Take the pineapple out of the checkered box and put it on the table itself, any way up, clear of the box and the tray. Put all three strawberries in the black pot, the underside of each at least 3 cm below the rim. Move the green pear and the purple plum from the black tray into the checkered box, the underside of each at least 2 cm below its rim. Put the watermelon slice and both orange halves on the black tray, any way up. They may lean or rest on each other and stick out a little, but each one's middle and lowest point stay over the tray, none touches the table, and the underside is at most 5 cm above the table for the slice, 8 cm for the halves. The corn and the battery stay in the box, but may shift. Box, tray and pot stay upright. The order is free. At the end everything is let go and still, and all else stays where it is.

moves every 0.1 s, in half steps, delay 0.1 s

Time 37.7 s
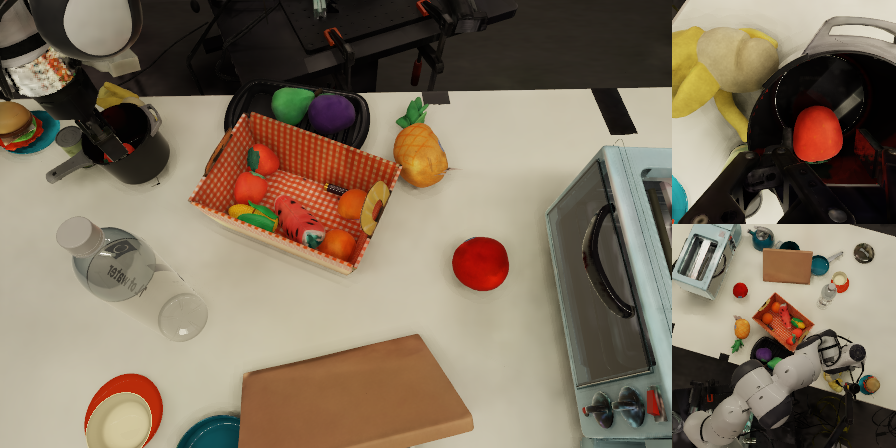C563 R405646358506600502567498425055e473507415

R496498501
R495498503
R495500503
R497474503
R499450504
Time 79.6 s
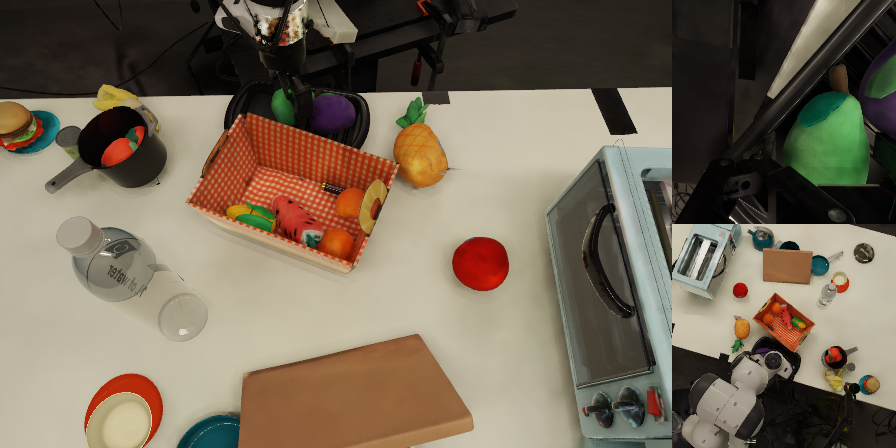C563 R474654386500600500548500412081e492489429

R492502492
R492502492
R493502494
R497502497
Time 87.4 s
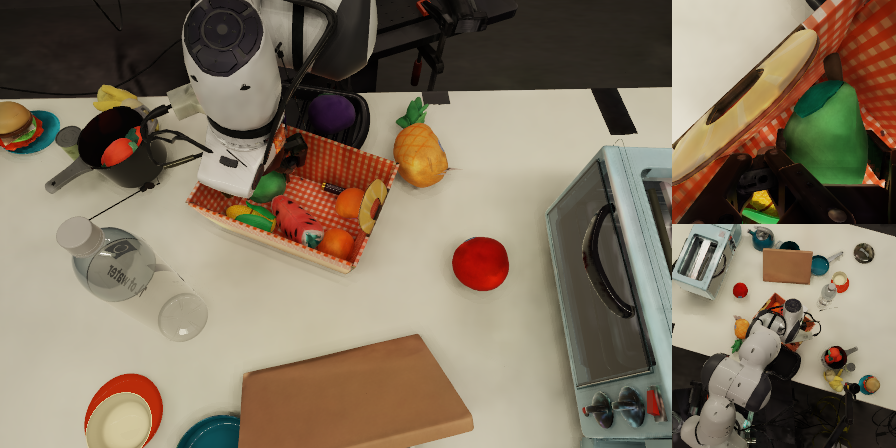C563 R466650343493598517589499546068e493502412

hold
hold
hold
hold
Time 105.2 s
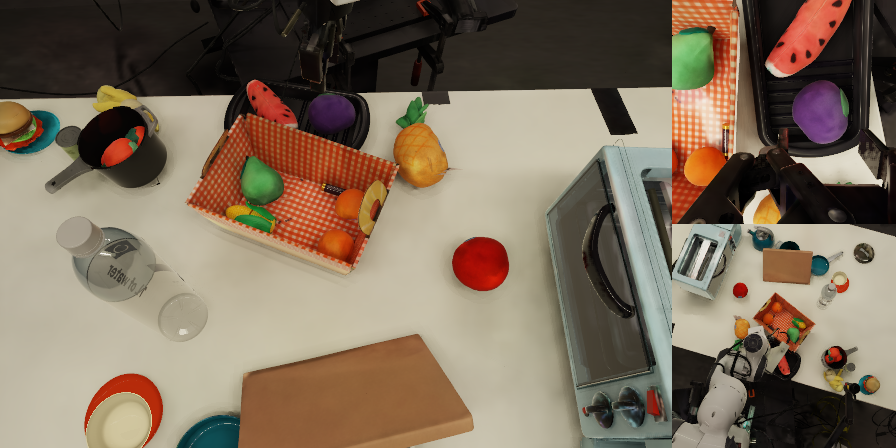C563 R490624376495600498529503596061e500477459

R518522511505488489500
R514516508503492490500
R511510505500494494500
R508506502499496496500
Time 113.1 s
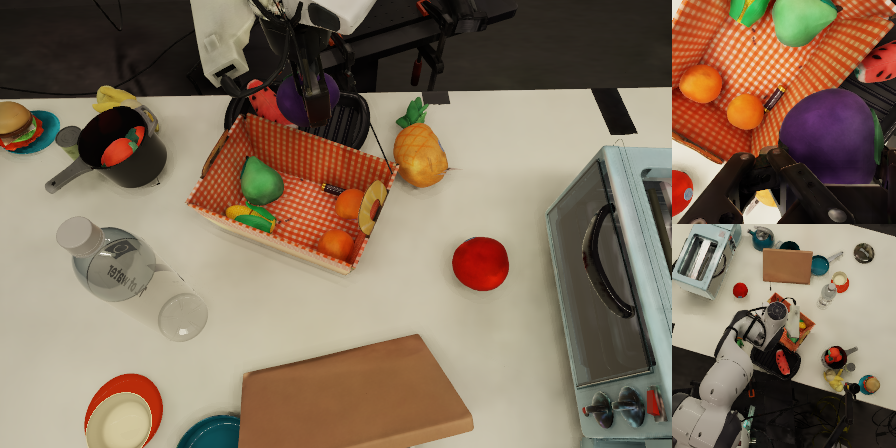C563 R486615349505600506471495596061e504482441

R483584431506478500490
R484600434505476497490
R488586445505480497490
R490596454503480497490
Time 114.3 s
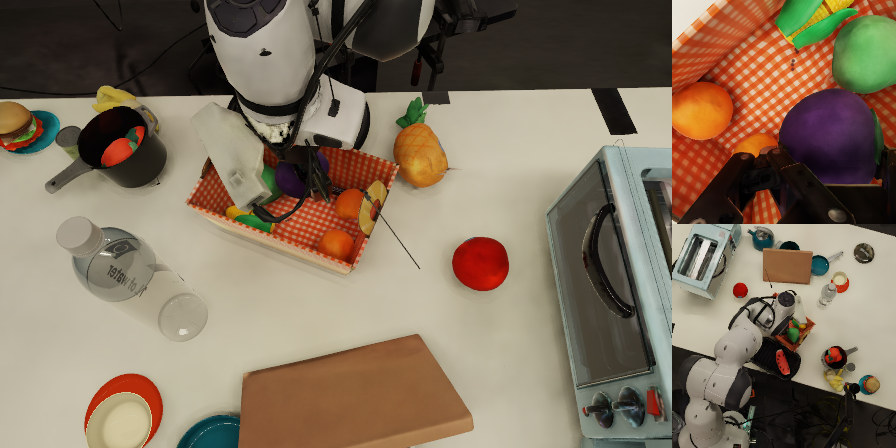C563 R484641340505599514450490586061e507497416

R498550477494500498490
R497548479494500498490
R497546479495500497490
R499548481495500497490
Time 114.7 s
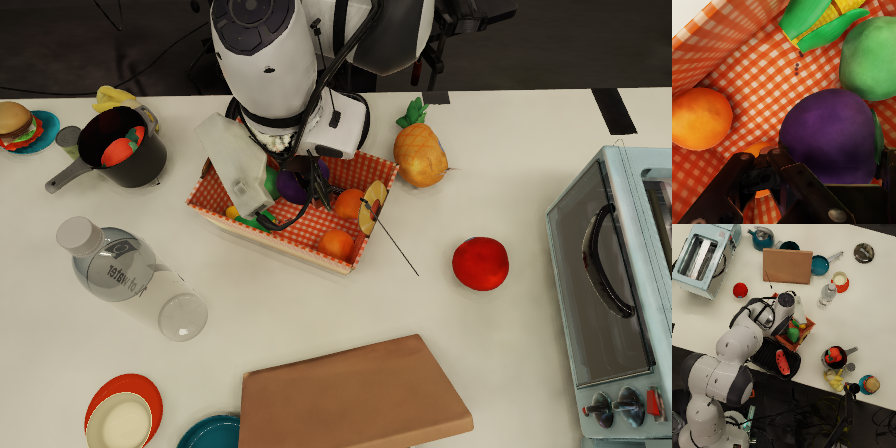C563 R484644340505599514450490586061e507499414

R499550481
R499546481
R499540481
R499534481
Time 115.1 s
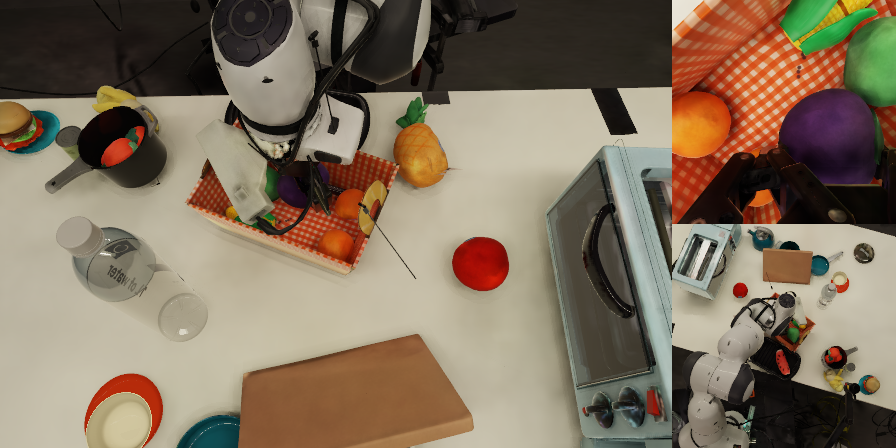C563 R484647340505599514450490586061e507501412

R499530481
R499528481
R498526485
R498520491
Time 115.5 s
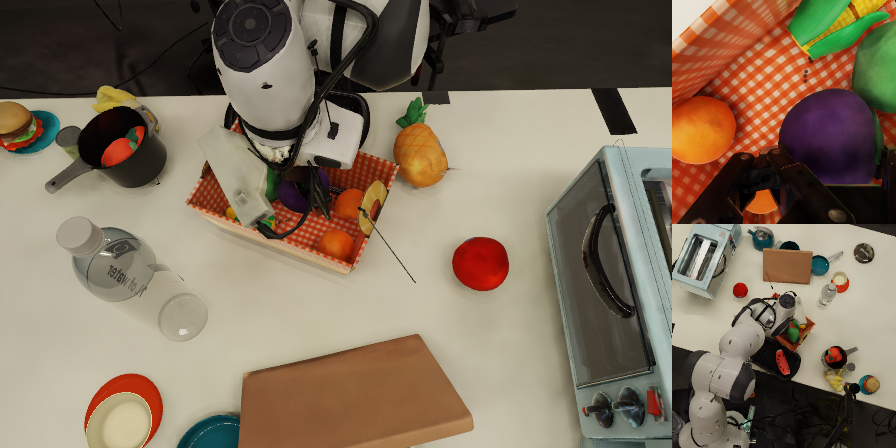C563 R484649338506599513450492586061e506502411

R500510494
R501502496
R501498496
hold
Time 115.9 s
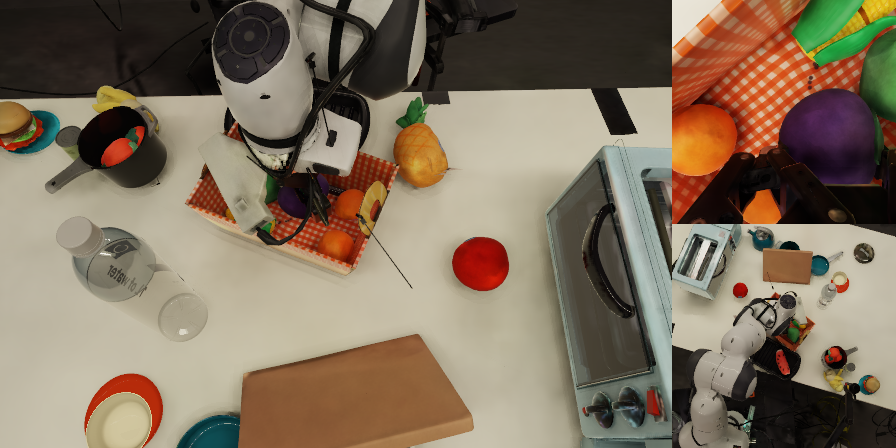C563 R483651337506599512450493586061e506504410

hold
hold
hold
R499500502500500500521
R499500502500500500521
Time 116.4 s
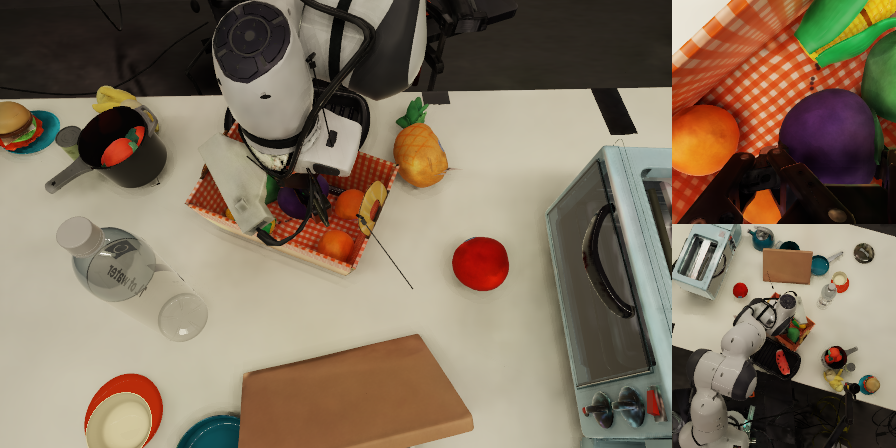C563 R483651337506599512450493586061e506504410

R499500502500500500521
R499500502500500500515
R499498502500500500506
hold
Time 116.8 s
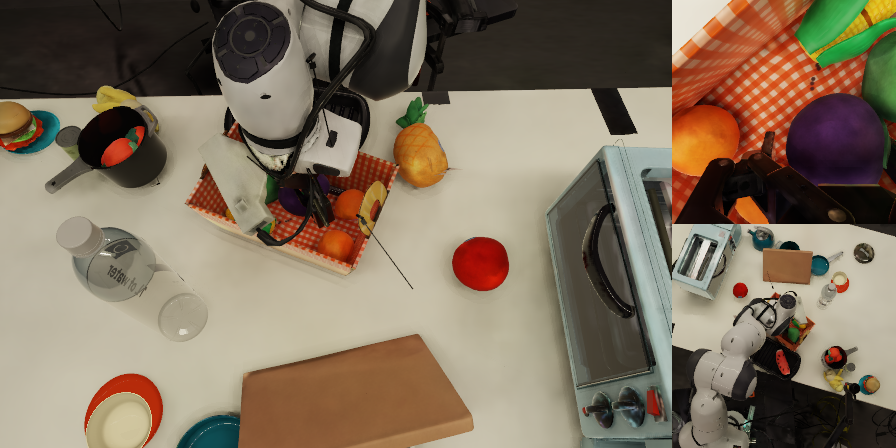C563 R483651337506599512450493586082e506504410

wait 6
R499472502
R498446499
R498426499504512501500
R499414504508522502500
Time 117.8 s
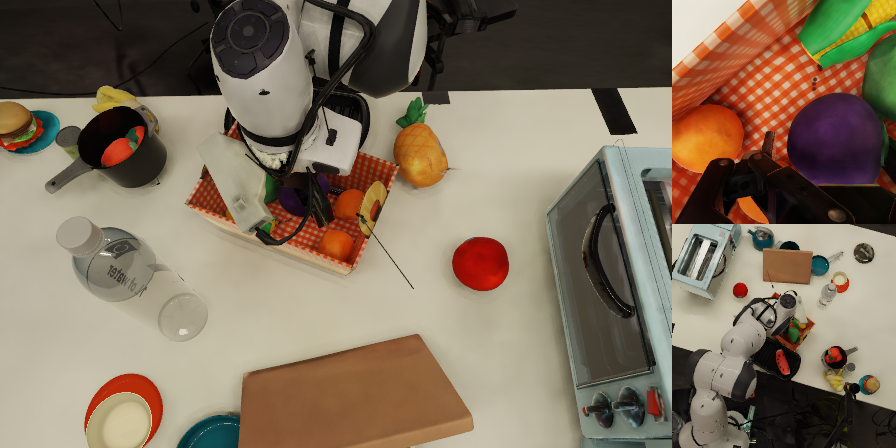C563 R483649336506599511450494586081e506503411

R499420510512536503500
R501432511515544506500
R503446511517550507500
R503454511518552509500
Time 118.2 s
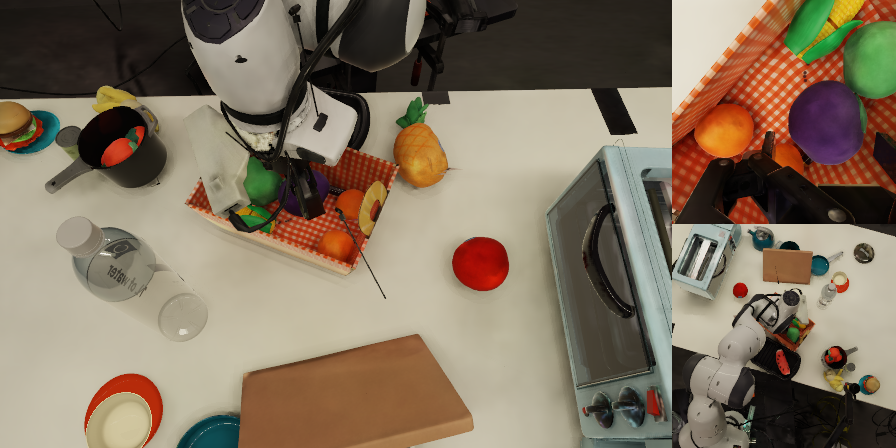C563 R483639335509599511465492593081e506498415

R504456509518554509500
R505456505519554507500
R505454503519554507500
R508454502519556507500
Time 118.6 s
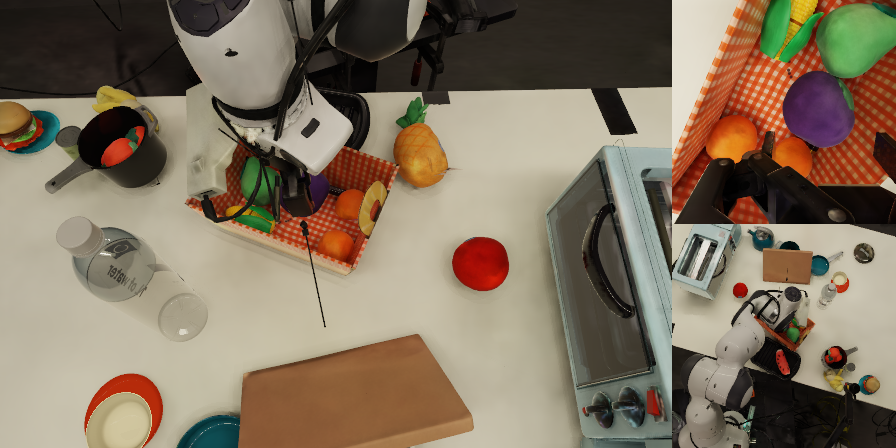C563 R483634335510598515491486599081e506497416

R510454501517556507500
R515454500517558505500
R518456496517558505500
R520458495517558505500
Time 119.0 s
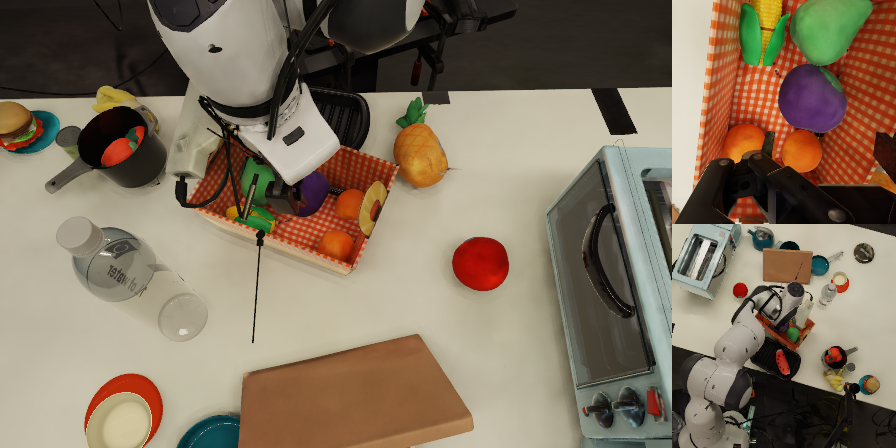C563 R484629334513598518517480596081e507497416

R520460493517556507500
R523464492517556507500
R528470489517556507500
R528476487517558505500
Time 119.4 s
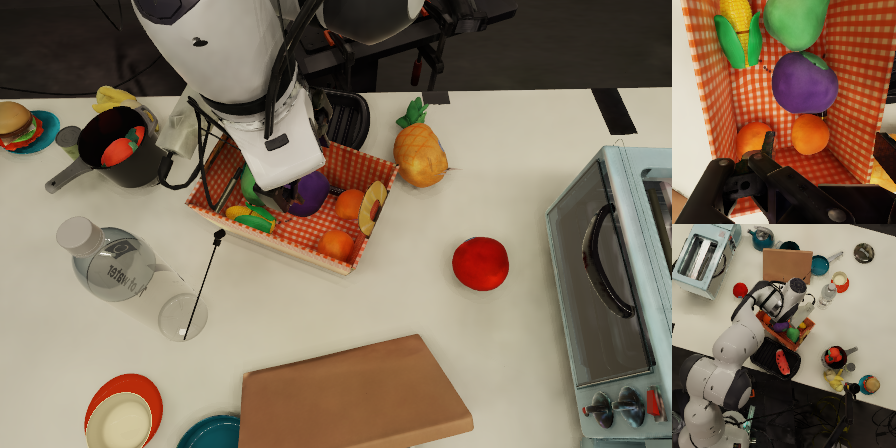C563 R487625332517597519543475587081e507497416

R528484487519558505500
R526492486519556507500
R522504487519554507500
R519512491519550507500
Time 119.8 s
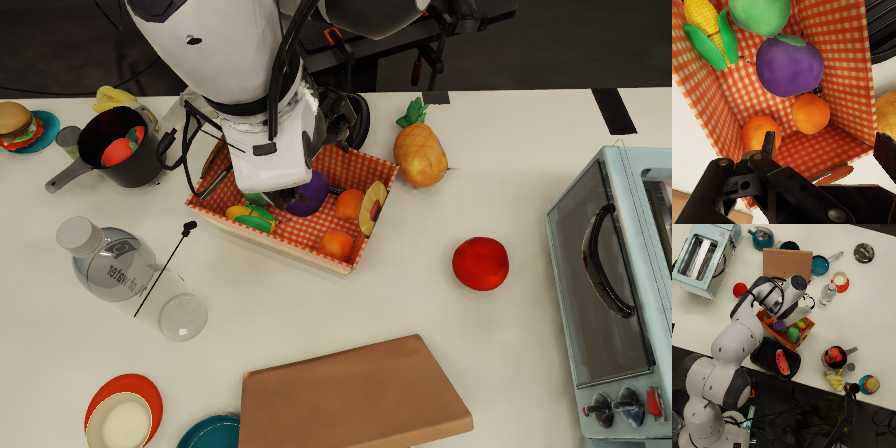C563 R491622329522596519565471570081e508498416

R514516493517542507500
R509516498515532506500
R508516500513528506500
R506516500513524506500
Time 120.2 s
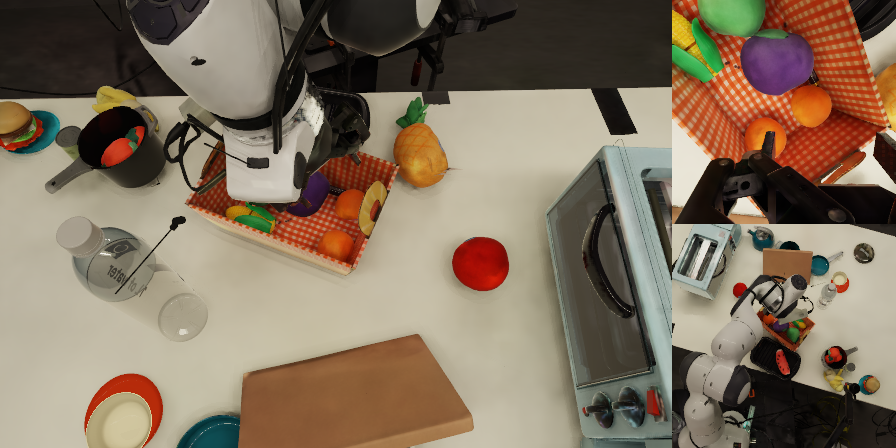C563 R493625328525595519578469554081e509500414

R506516500511524505500
R504510499511518505500
R502506499509512505500
R501502498507508504500
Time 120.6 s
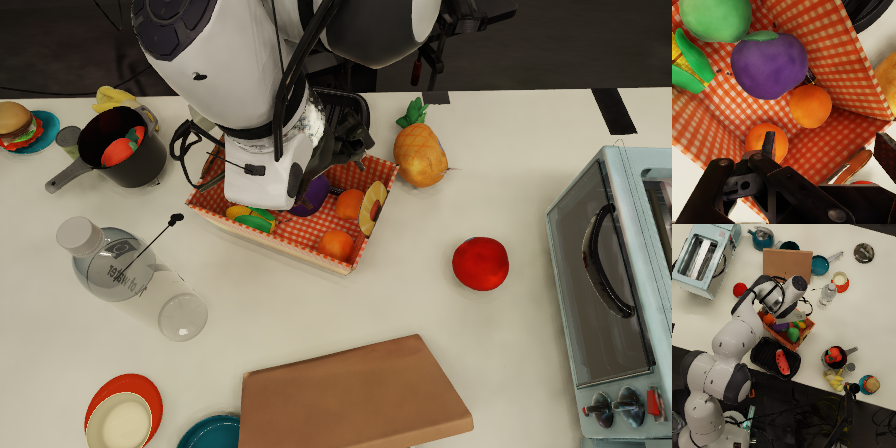C563 R494627329526595520582468548081e509501413

R500500500507506504500
R500498500507504504500
R500498500507504504500
R499498502505504503500
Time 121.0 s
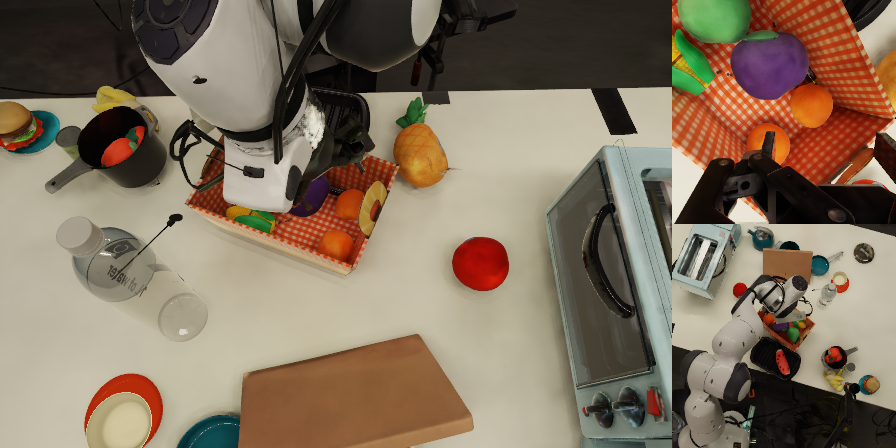C563 R494627328526595520583468546081e509501412

hold
hold
hold
hold
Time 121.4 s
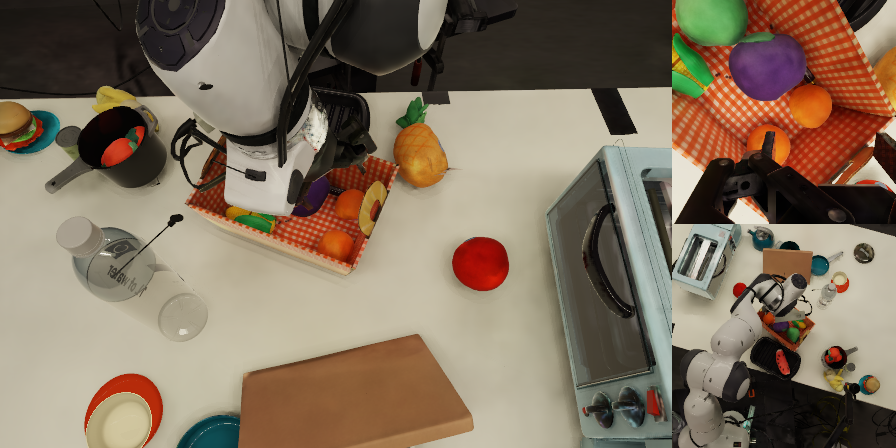C563 R494627328525594521584468544081e510502412

hold
hold
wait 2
R508528508498500501484
R517556515496502501484
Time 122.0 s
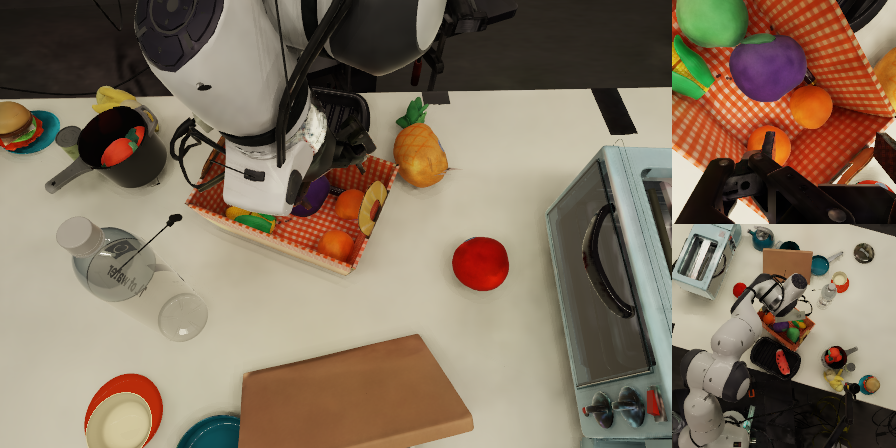C563 R494627328525594522584468544080e510502411

R517560515496502501486
R523576516492502500500
R523578514490502499500
R523576514490502499500
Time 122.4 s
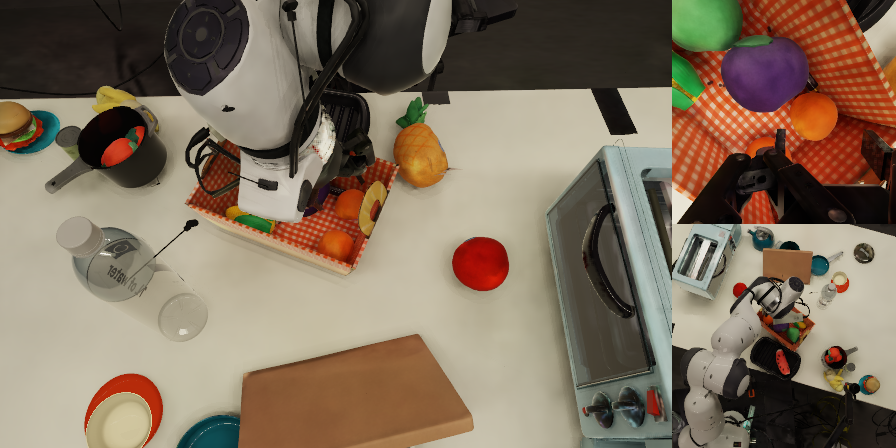C563 R497636331524595522585469543065e511504410

R518556511490502497500
R514546508490500497500
R511540505490500497500
R511536505490500497500
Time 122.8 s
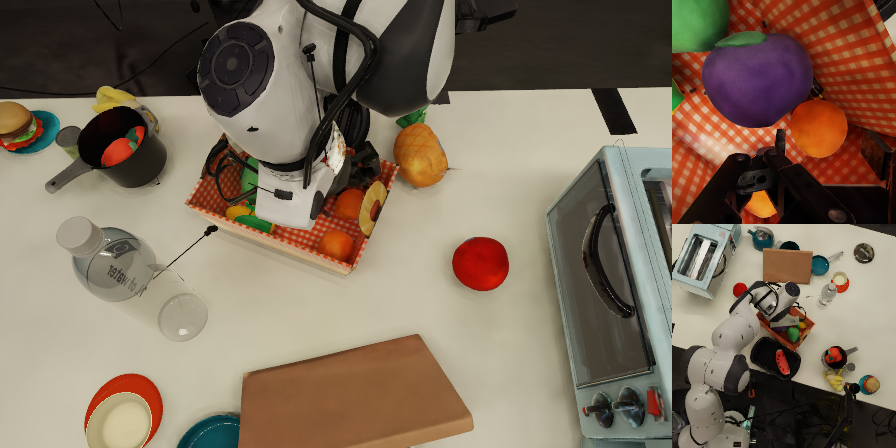C563 R499643332524595521585469542065e512506408

R511534505492498498500
R507528504492498498500
R507526504492498498500
R506524502492500498500
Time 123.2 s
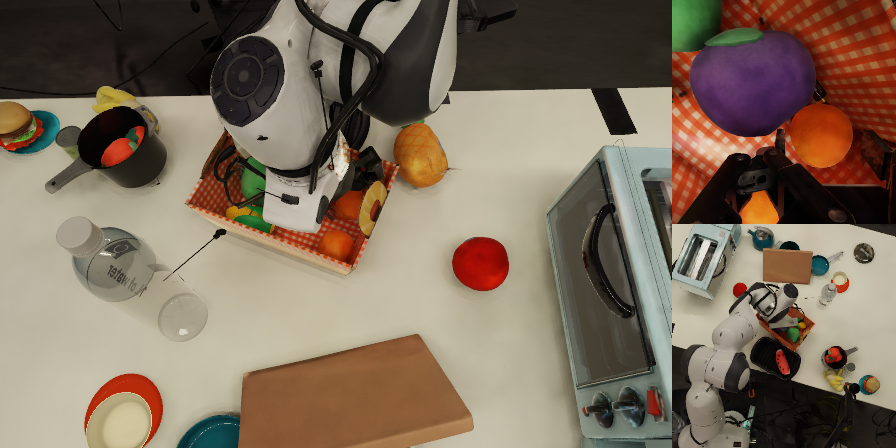C563 R500647333524595521585469543065e513508407

R508524502492500498500
R508526502492500498500
R506524502490500497500
R504518501490500497500
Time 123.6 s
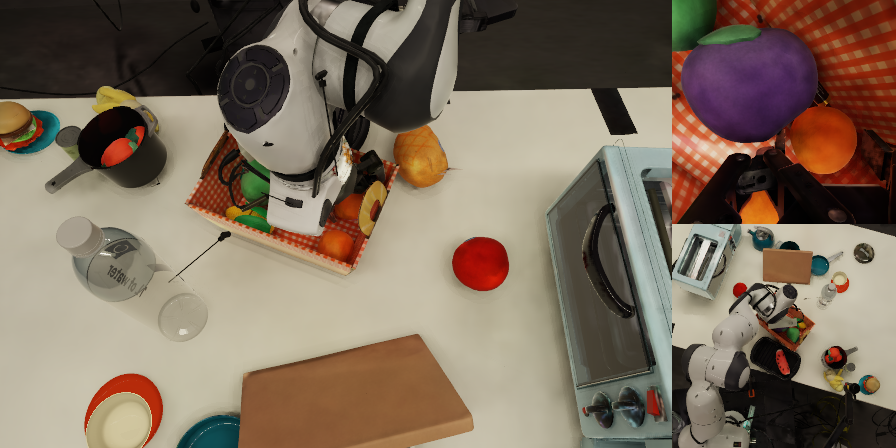C563 R501650333524595521585469542065e513509406

R501514502492498498500
R501508502492498498500
R502506501492498498500
R502506501492500498500
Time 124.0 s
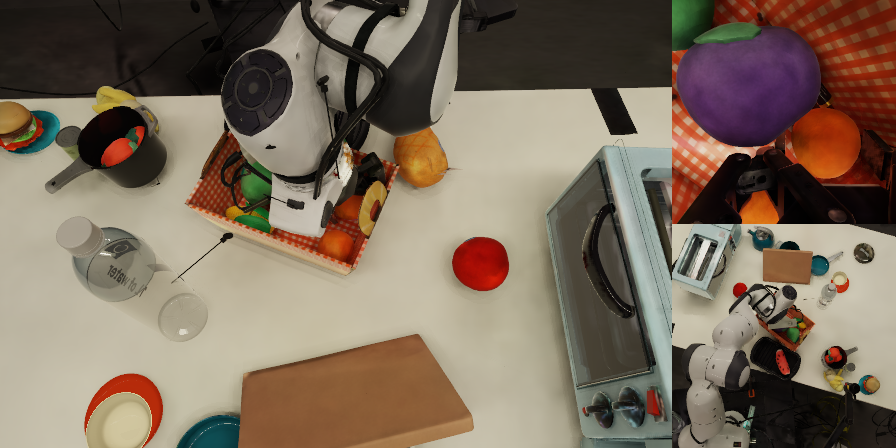C563 R501651334524595521585469543065e513510406

R502506501492500498500
R503504503492500498500
R501502504
R501502504
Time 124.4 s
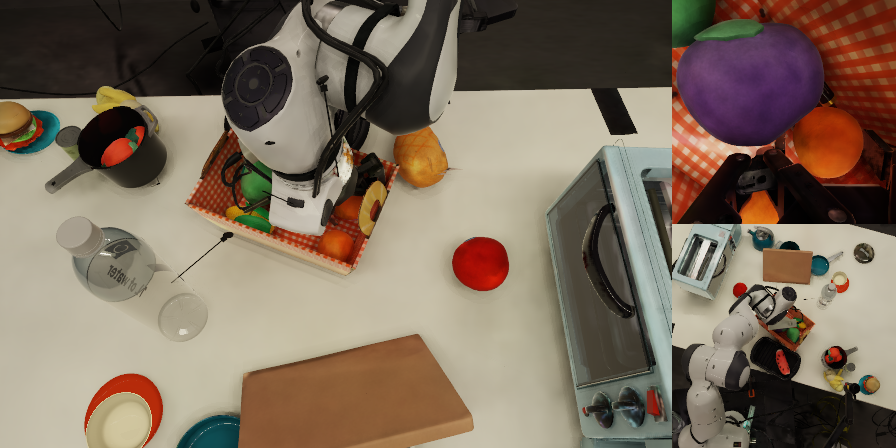C563 R501651333524595518585470544065e513509406

R501502504
R501502504
R501502504
R501502504
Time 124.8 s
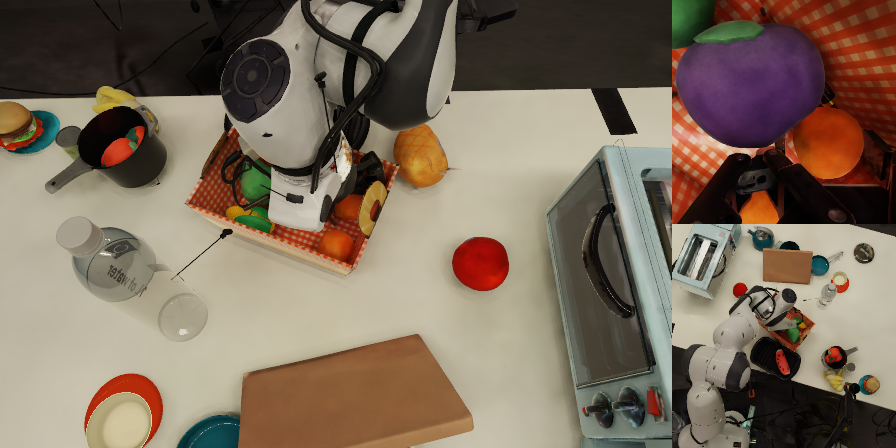C563 R501652333525596516585471544065e513509406

R501502504
R501502504
R501502504
R501502504
R501502504502500499460
R501502504502500499460
R503502505502500499460
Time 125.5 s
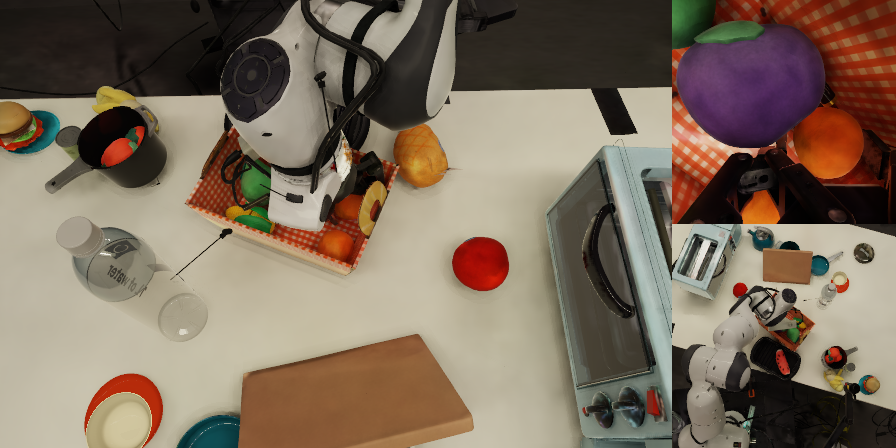C563 R501651333525596516585471544058e513508406

R503502503502498499460
R501502502502498501460
R501502502502498501460
R501502502502498501460
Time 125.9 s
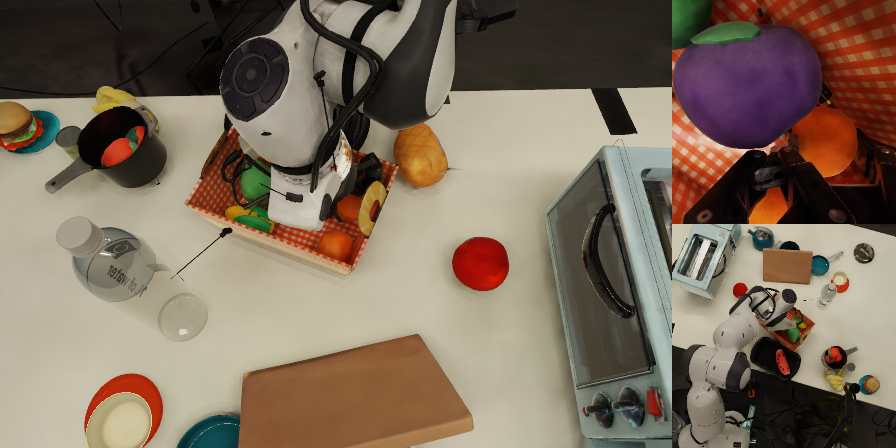C563 R501651333525595516585470544047e513508406

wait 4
R496476499
R493452496
R486408492501502502490
R475368485
R467334493496508507490
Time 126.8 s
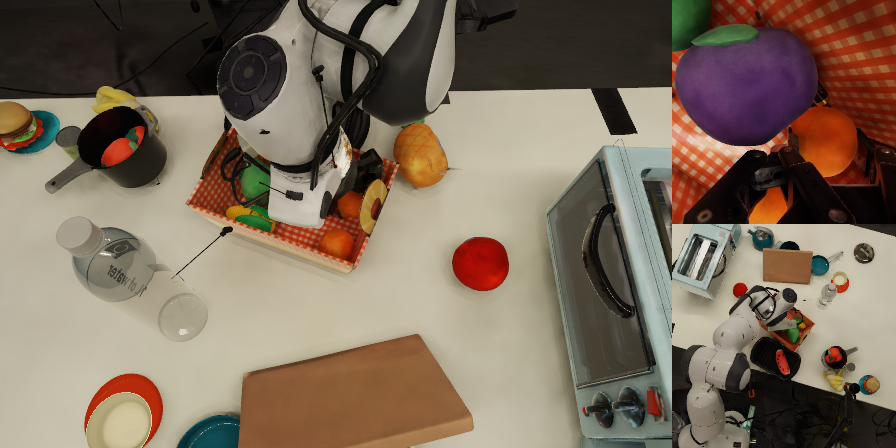C563 R501648334526595518584469544047e512506408

R474360495496508507490
R474356512495510509490
R474368545495512509490
R468370572495514511490
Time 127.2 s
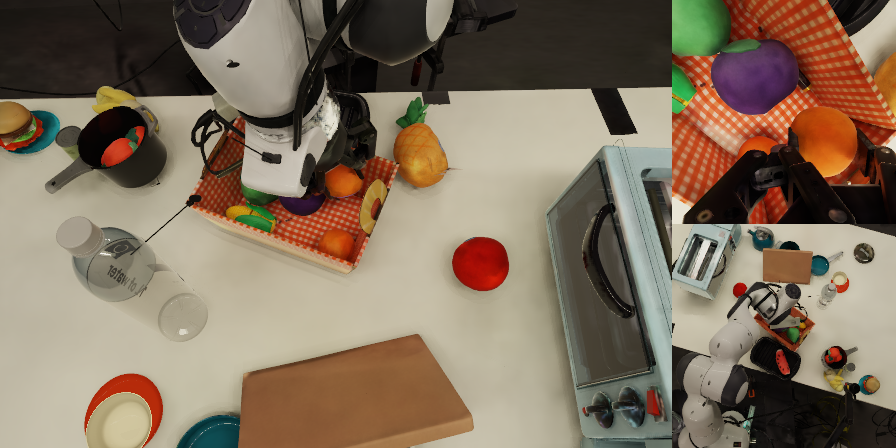C563 R497630333524596516586471543047e510497417

R471390592495514511490
R477410602494514509490
R482432599492514508490
R483454595489512510490
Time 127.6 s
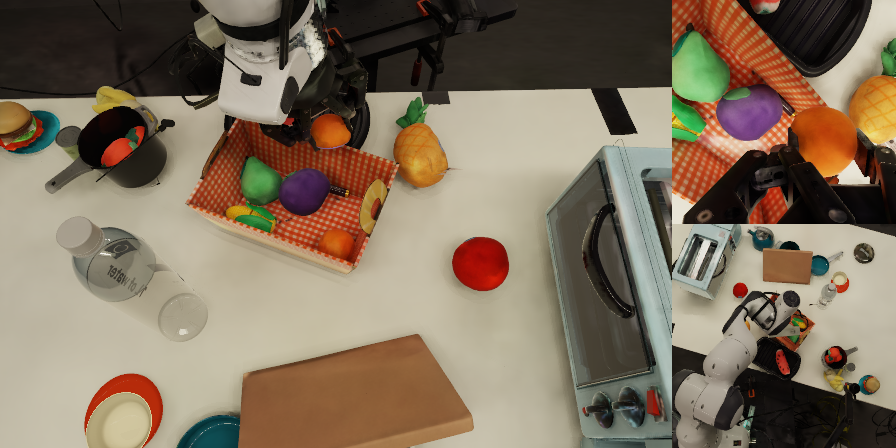C563 R493618346522596515588474539047e507487430

R484466593489512511490
R484474591487512509490
R487486588487514509490
R486494583487514509490
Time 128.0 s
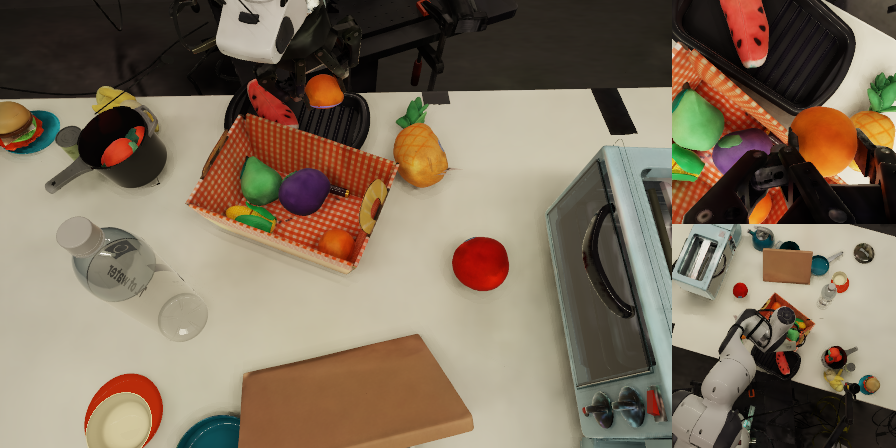C563 R491617361519597514590477536047e503480444

R487502581487514509490
R488496553488510507490
R487512540486510507490
R485528531486512507490
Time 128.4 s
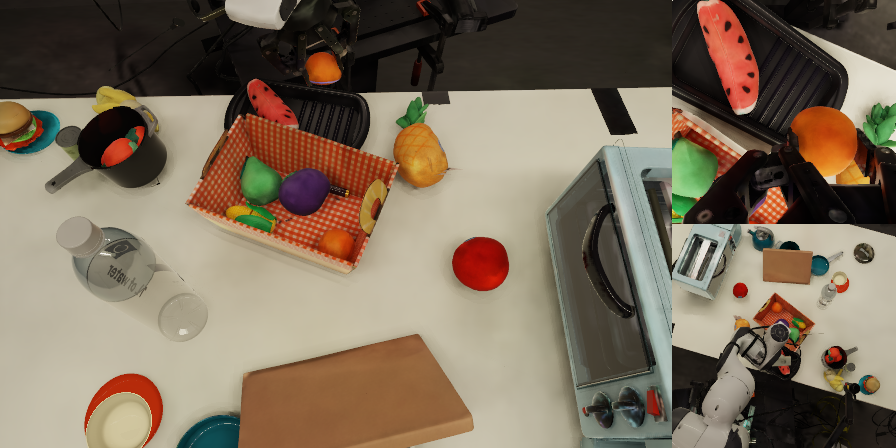C563 R490621375517598512592480534047e500478454

R481546534487514509490
R482534520490512508490
R484538506490512508490
R484538492488512505490
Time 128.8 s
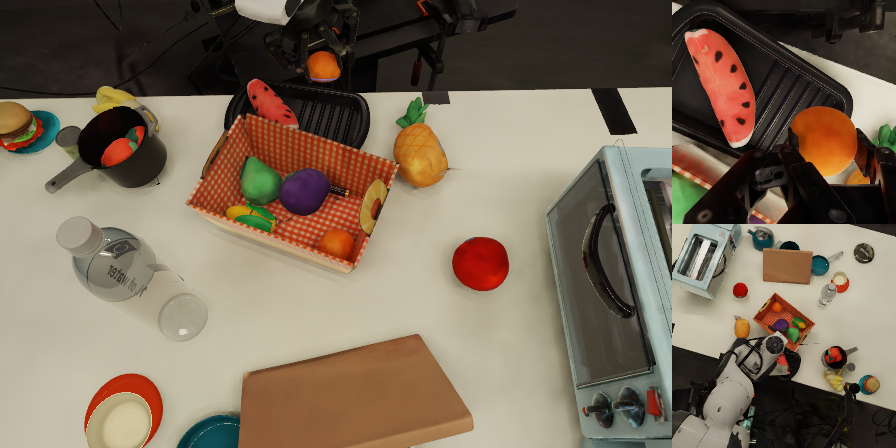C563 R490628383515598509593483532047e499477454

R485542486488510505490
R486542482490508506490
R487532478492506506490
R488526474492504506490
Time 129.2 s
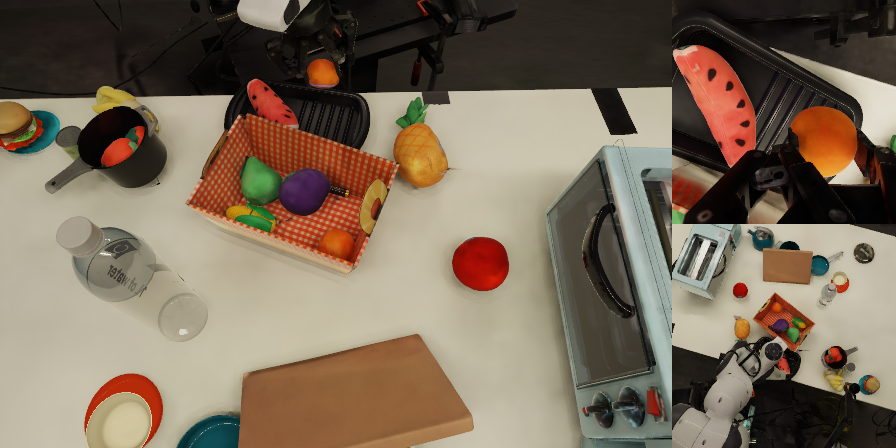C563 R489634385514599507595484528047e501478450

R491520473492504506490
R491516473492502506490
R491514473493502504490
R489512472491502504490
